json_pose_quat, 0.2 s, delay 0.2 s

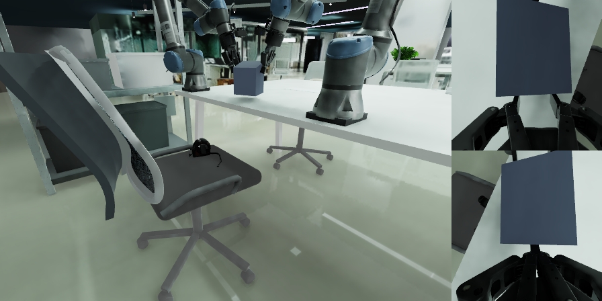R 69 -62 135, -13 31 -94, 92 38 0, 0. L 13 73 133, 12 -30 -95, -93 -38 0, 50. Camera -717 -849 192, 54 75 -39, 81 -59 -2
{"right": {"position": [0.069, -0.062, 0.135], "rotation": [0.141, -0.548, -0.819, -0.095], "gripper": 0.000}, "left": {"position": [0.013, 0.073, 0.133], "rotation": [0.091, 0.818, -0.551, 0.136], "gripper": 0.050}}

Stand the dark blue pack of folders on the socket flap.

{"right": {"position": [0.133, -0.049, 0.140], "rotation": [0.140, -0.571, -0.802, -0.102]}, "left": {"position": [0.088, 0.083, 0.138], "rotation": [0.097, 0.801, -0.574, 0.140]}}
